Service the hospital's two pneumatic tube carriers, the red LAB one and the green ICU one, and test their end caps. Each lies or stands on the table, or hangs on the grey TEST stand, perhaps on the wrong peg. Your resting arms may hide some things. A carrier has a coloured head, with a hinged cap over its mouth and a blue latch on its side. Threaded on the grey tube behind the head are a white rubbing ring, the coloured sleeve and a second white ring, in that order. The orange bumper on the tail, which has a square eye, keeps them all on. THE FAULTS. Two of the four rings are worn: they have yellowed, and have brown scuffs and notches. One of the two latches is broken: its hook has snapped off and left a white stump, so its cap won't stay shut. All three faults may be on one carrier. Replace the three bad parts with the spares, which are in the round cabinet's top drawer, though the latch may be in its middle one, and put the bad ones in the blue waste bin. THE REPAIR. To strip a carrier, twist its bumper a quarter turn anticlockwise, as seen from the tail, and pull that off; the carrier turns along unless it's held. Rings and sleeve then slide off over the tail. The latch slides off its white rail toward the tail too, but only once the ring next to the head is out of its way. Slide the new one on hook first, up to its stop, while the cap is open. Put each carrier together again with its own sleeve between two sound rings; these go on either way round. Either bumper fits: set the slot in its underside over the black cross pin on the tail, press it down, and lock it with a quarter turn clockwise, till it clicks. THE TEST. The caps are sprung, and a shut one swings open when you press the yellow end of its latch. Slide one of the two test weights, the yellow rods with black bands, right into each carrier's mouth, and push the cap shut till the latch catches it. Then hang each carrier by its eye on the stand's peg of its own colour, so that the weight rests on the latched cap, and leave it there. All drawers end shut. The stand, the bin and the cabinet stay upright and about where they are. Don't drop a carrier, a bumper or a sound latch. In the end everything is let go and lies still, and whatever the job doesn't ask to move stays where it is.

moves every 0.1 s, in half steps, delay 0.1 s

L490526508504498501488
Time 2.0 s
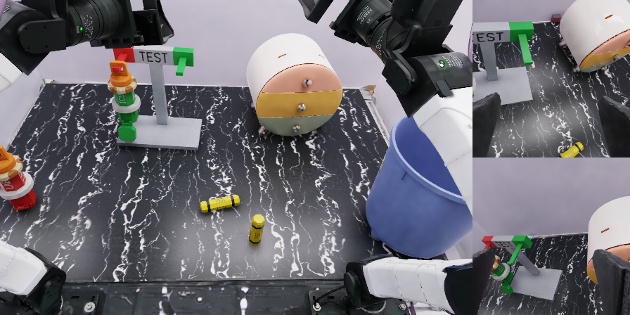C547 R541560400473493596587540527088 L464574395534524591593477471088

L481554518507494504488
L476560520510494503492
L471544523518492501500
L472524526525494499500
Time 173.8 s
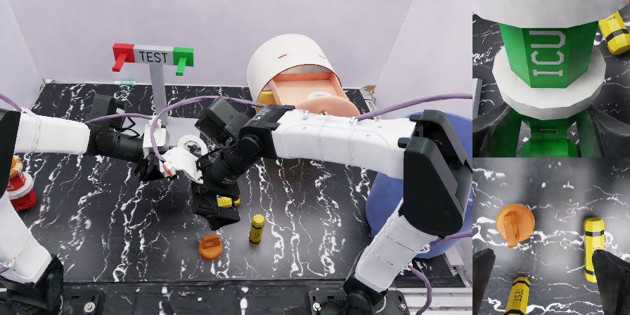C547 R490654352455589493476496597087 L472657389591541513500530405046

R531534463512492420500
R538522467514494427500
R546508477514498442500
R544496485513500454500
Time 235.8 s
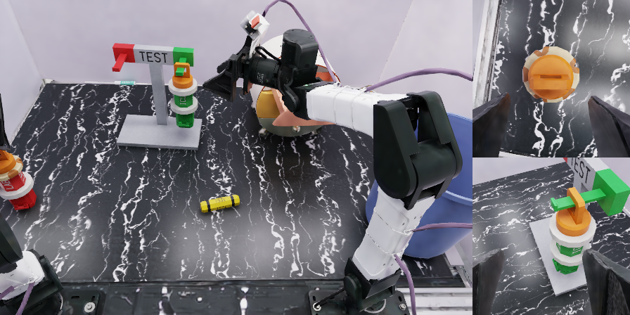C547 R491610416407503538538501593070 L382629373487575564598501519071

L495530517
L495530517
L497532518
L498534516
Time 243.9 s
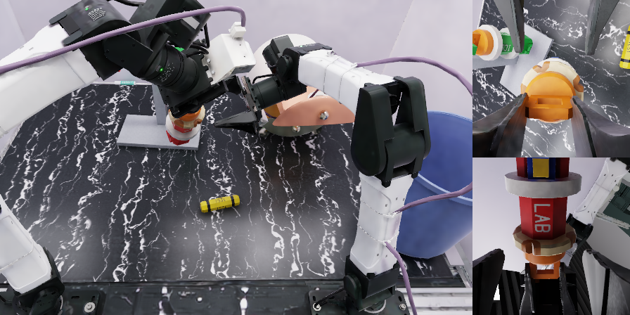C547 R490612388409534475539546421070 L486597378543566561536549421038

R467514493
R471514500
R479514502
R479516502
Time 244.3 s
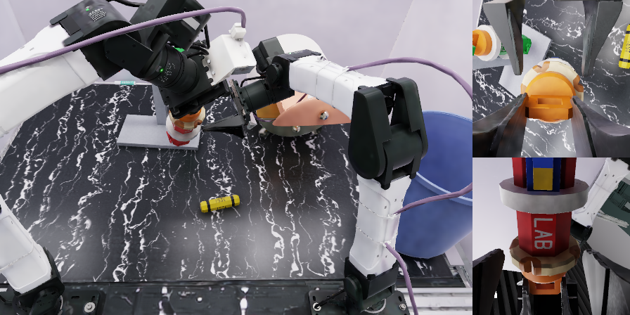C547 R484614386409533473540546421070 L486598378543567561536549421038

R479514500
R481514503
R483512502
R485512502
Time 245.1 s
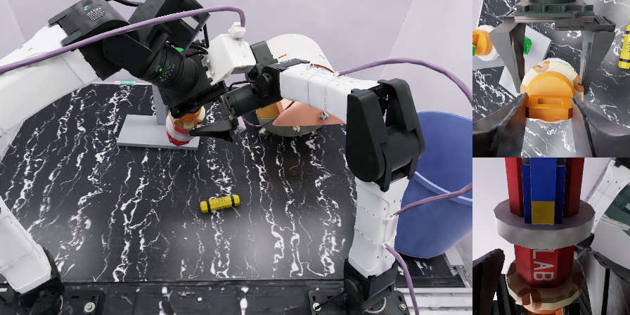C547 R479616384409533473540546421070 L486598377543567561536549421038

R496510505
R500510506
R503512505
R503512505
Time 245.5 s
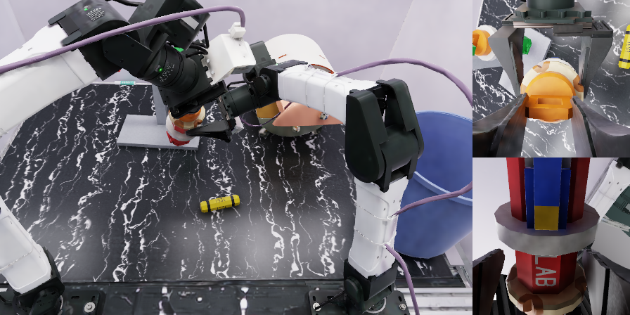C547 R478616384409533474540546421070 L486598377543567561536549421038

R503508505
R501502504
hold
hold
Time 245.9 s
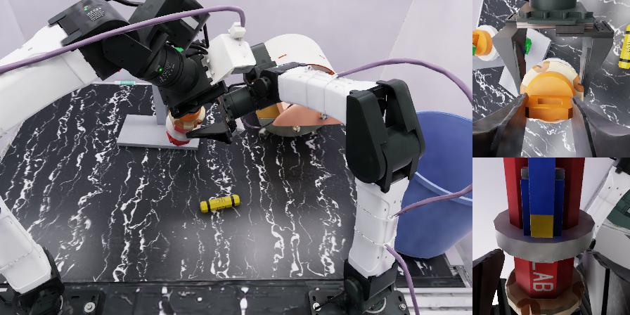C547 R478617385409534476539546420070 L486598377543567561536549421038

hold
hold
hold
R500502500498498501460
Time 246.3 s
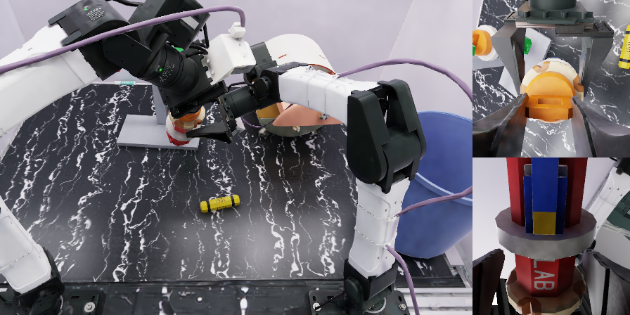C547 R478617385409534476539546420070 L486598377543567561536549421038

R500502500498498501460
R500502500498498501460
R500502500498498501460
R501500498499498502460
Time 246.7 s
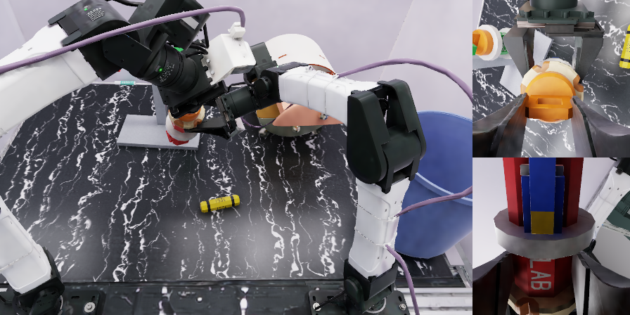C547 R478617385409534476539546420047 L486597378543566561536549421038

R501502498499498502460
hold
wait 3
L500502500500498500531
L500502500500498500531
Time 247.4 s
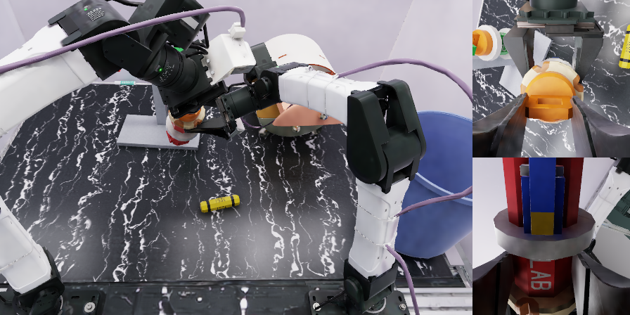C547 R478617385409534475539546420047 L486597377543566561536549421042

L500502500500498500526
R498496501
R498496501 L500506500
R498496501 L500506500
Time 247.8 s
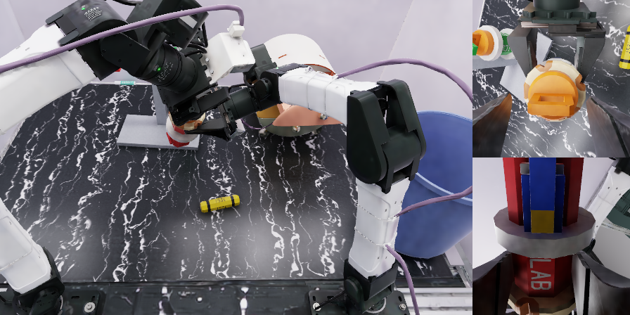C547 R478617384409534475539545420047 L486597377544566561536549421068

R499496502 L500506500
R499496502 L499502498
R499496502 L498498493
R498496501 L485480477
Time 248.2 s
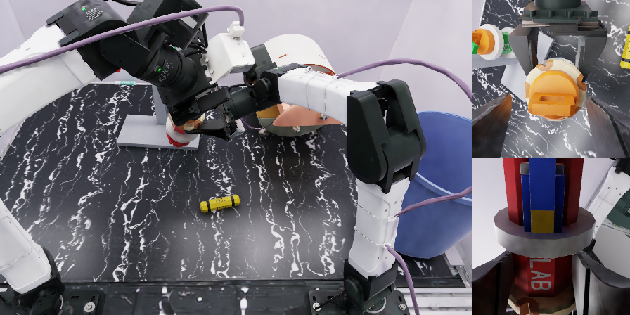C547 R478618384409534475539545420047 L486597378543566562537550421068

R498494501 L477466463
R498492499 L458468455494498498500
R500492500 L441472457491496493500
R500492500 L415516468483492487500
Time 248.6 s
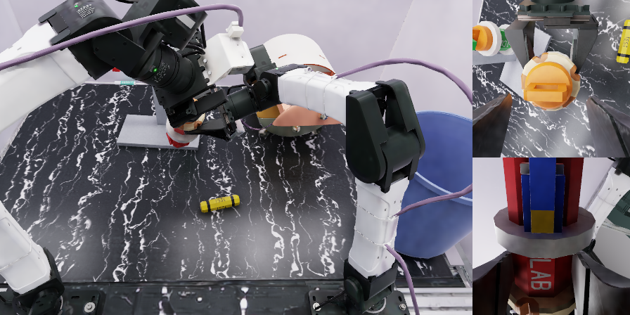C547 R478618385409534475539545420047 L483594373543566561536549421068

R500492500 L404562478474488480500
R500492500 L411612498471486471500
R500492500 L440622515474490460500
R499494502 L477620539488496447500
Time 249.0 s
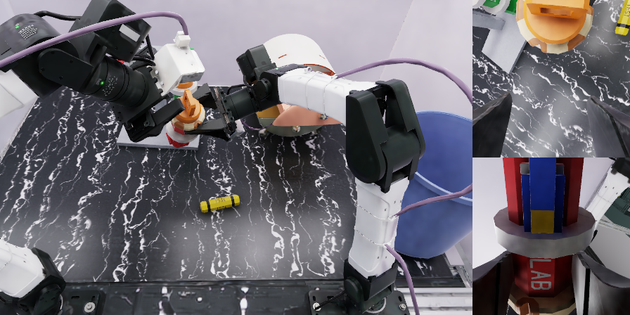C547 R478618384409534475539545420047 L463609371541570558549536421068

R500494500 L499608558500500438500
R500496500 L512592578520508429500
L516574592536516423500
L523538591557530422500
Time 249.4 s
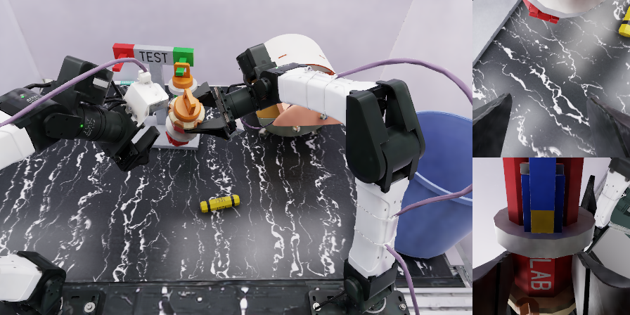C547 R478617385409534475539546420047 L456634379552560560563520425068

L531500585574542425500
L546454558588556437500
L552426537598566446500
L556420507592570459500
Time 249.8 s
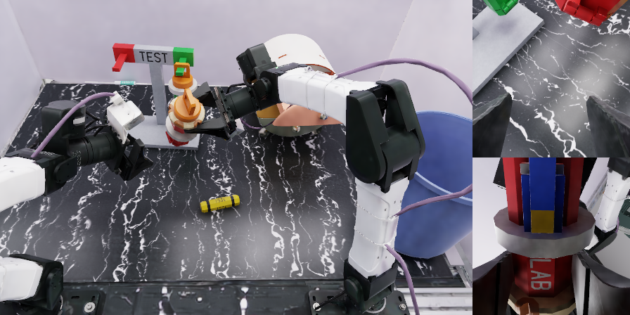C547 R478617385409534475539546420047 L457642389572526564560521423068

L553420488587570470500
L549424474576562479500
L542434468561550488500
L528448473541534493500
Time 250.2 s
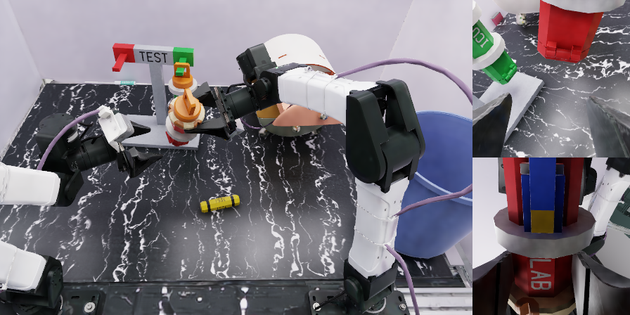C547 R478617385409534475539546420047 L463636389588497547544540420068

L516468480526522497500
L508490486509514498500
L505506491500508500500
L504514495494506500500
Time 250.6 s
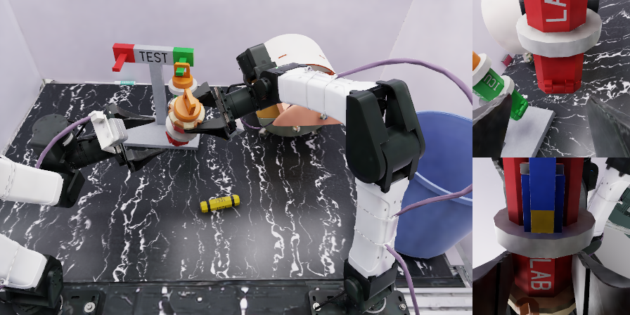C547 R478617385409534475539546420047 L465629387592489539538551423068

L501518498491504502500
L501518498491504502500
L500514500493502502500
L499510502
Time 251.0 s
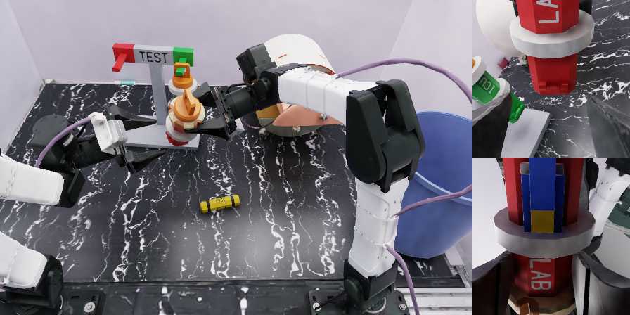C547 R478617385409534475539546420047 L465630386593490537536550421068

L498508501
L497506503
L499502504
L499500502
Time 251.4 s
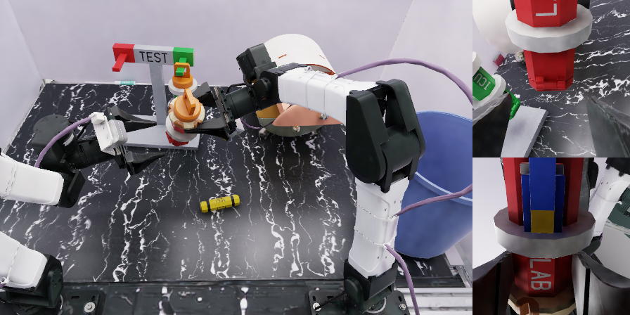C547 R478617385409534475539546420047 L465632386592492537536548420068

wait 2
L502496501
L500496500
L500496500
L500496500
L500496500
L502496501
L515492504499496502500
L531488507494494507500
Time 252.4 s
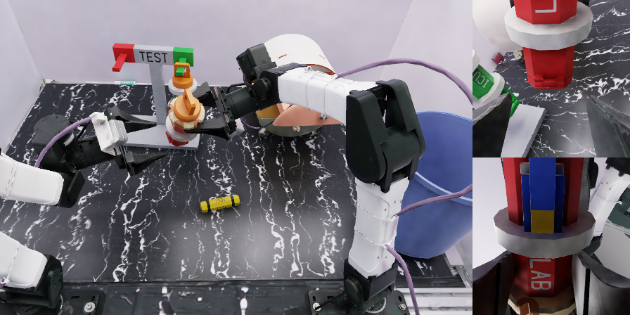C547 R478617385409534475539546420047 L465632387592492537536547420068

L538486513495492505500
L538480521499492504500
L520488526499492502500
L517496528498492501500
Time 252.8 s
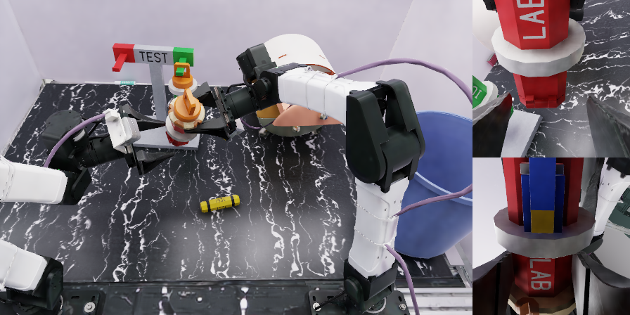C547 R478617385409534475539546420047 L471631387592495538536547419068

L518494526500494500500
L523492521
L520488518
L518484519
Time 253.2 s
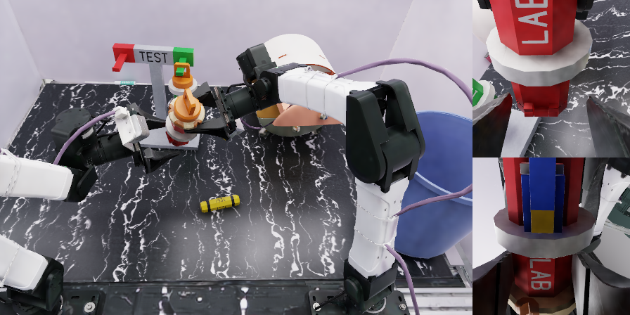C547 R478617385409534475539546420047 L473633388592497539536545418068

L518482519
L519482520
L518482517
L512482516
